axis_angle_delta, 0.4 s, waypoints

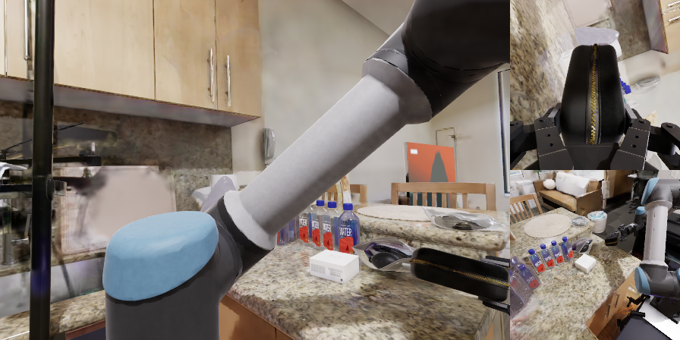R 495 -198 82, 12 99 -1, 35 -4 94, 56. Camera -94 -283 280, 63 78 2, 78 -63 -4

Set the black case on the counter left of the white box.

position: -0.4 0.8 3.6; rotation: 0.13 0.99 0.00 28.3; gripper: 1.5
